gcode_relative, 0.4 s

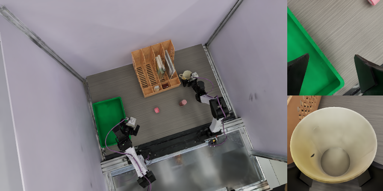R 510 -278 38, 93 20 -31, 19 -98 -4, 71. L 258 288 179, 58 -49 -65, -64 -77 1, 89. Camera 175 221 1534, 19 -6 -98, -30 -95 0

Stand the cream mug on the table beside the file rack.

T1 G91 G1 X2.3 Y-0.2 Z-11.6 A-0.1 B-0.4 C0.1 S30.6
T2 G91 G1 X0.0 Y0.0 Z0.0 A0.0 B0.0 C0.0 S89.1
